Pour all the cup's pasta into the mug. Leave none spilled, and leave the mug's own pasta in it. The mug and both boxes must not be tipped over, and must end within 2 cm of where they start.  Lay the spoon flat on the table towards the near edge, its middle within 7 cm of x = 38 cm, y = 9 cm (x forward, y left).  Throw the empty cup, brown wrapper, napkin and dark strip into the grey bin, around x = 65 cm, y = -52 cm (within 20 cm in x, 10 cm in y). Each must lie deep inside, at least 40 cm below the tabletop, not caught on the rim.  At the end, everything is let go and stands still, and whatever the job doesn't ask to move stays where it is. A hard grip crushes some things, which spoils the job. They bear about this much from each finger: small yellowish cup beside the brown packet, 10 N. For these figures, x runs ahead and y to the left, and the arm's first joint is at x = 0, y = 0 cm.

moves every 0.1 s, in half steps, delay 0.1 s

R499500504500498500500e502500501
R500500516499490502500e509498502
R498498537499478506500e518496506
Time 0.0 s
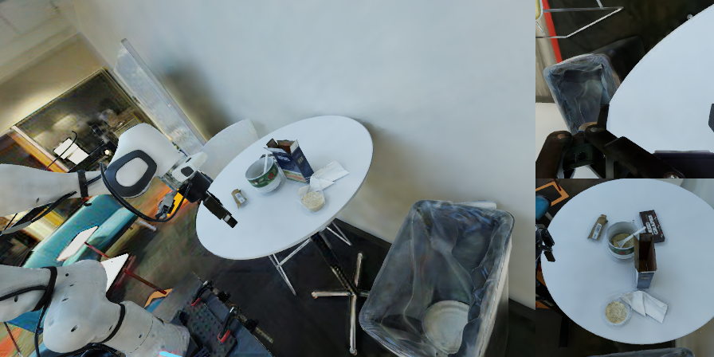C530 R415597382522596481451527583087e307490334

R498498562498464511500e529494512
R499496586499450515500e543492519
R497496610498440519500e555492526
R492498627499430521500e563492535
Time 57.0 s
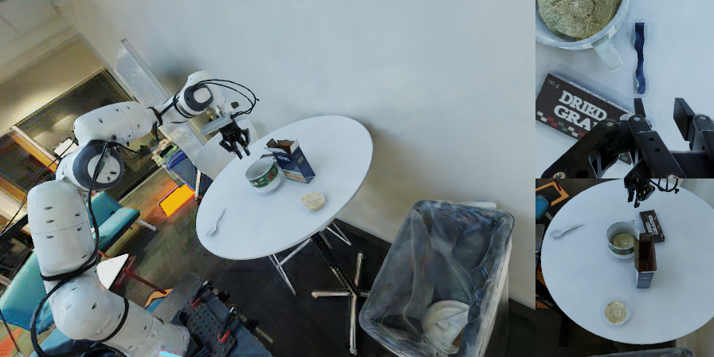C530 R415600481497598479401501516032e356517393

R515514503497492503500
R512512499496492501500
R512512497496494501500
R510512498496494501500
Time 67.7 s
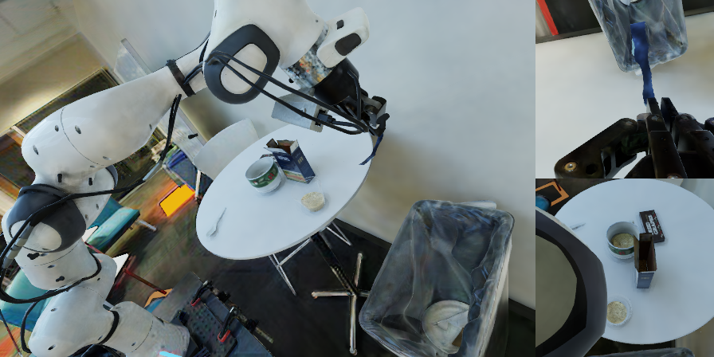C530 R521568362529595511459502591007e381516347

R530506503498496492493
R523506511499494494493
R521506512499494494493
R521508510499494494493
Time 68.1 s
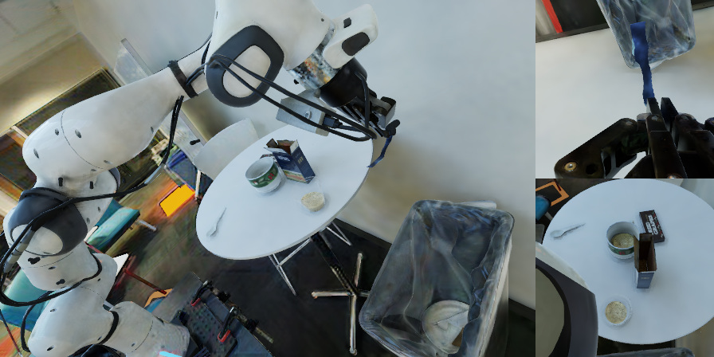C530 R522568362531595511459502591007e382518346

R518508508499494496493
R513508505
R509504502
R504500499
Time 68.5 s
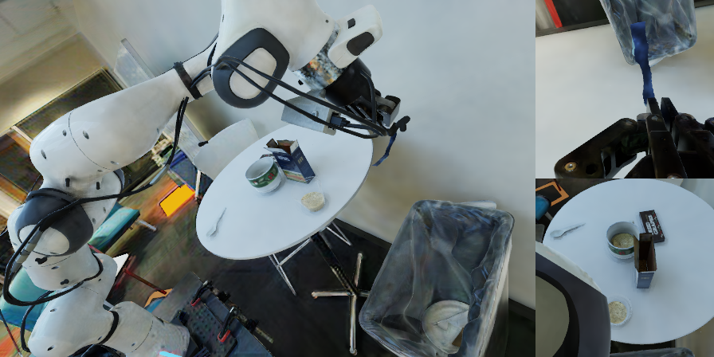C530 R525569363532594512457503590007e384519347

hold
R498496499
R495496497
R495498497
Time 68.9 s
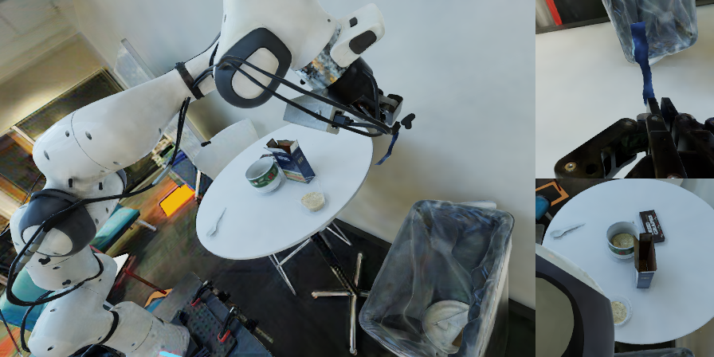C530 R525569363532594512456504590007e384520347

R495500497
R495500497
R495500497
R495500497
R496500499
R496500499
R496500499
R496500499500500500540
R494500499500500500540
R494500499500500500540
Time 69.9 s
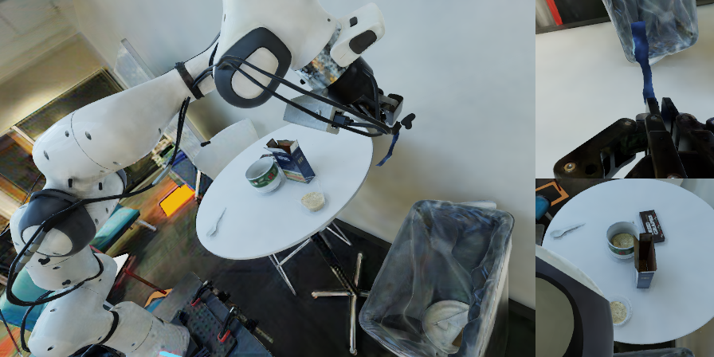C530 R525569363532594512457504590018e384520347

R494500501500500500540
R496500501500500500540
R496500501500500500540
R498500500500500500540
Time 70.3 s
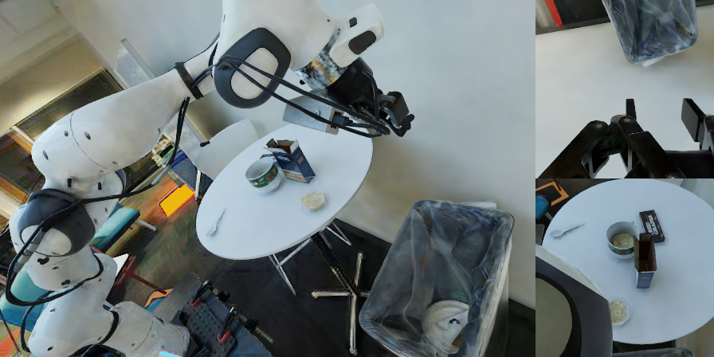C530 R525569363532594512457504590055e384519346

R498500500500500500532
R500500500500500500523
R502500500500500500514
R502500501500500500505
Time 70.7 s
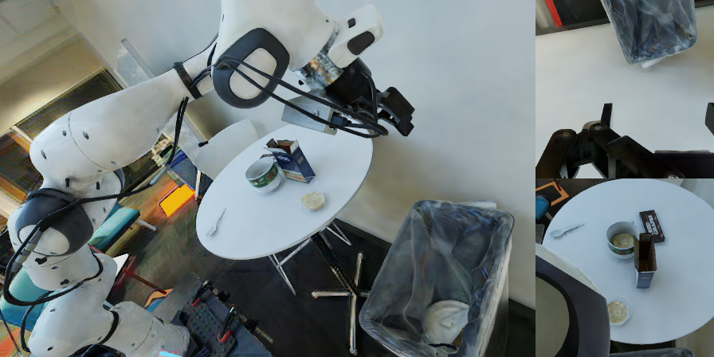C530 R524569362532594512457503590087e383519347

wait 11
R502500500e500502502
R500502500498504500500e499500502
R496506501496506501500e497496505
R490510500492512502500e493492506
R484514500491518504500e488486509
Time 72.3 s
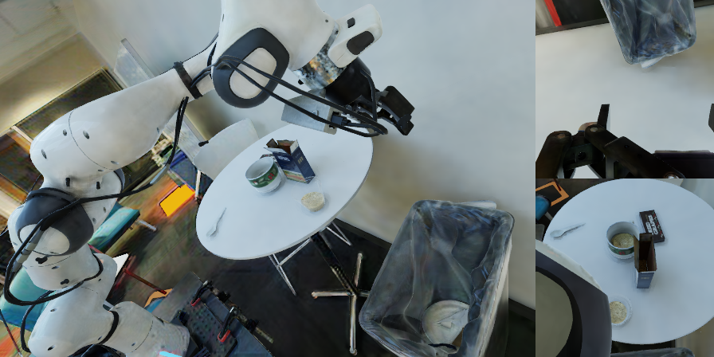C530 R524569363532594511457504590087e383519347

R477520499487522505500e482480512
R469522499484526504500e476474514
R461522499482528504500e469466515
R454520498480532503500e460458515
